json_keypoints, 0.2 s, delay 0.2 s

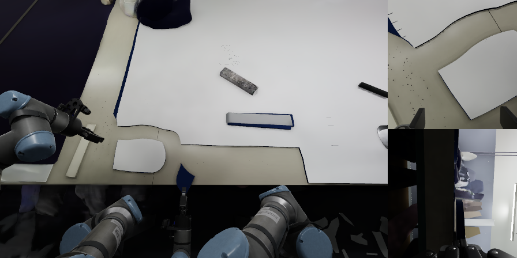R 190 55 6, 100 0 0, 0 0 100, 4. L 393 437 213, 11 -17 -98, -51 -86 9, 88. Camera 121 1 875, 42 1 -91, 1 -100 -1
{"right": {"points": [70.4, 55.5, 5.7, 190.4, 55.2, -6.1, 190.4, 55.3, 17.6]}, "left": {"points": [379.2, 457.2, 330.5, 365.1, 391.3, 217.6, 419.9, 483.3, 208.2]}}

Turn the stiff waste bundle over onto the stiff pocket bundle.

{"right": {"points": [70.2, 55.2, 33.8, 190.2, 54.8, 23.7, 190.2, 54.9, 44.1]}, "left": {"points": [335.2, 565.6, 366.5, 329.4, 503.7, 250.7, 391.0, 591.8, 250.3]}}
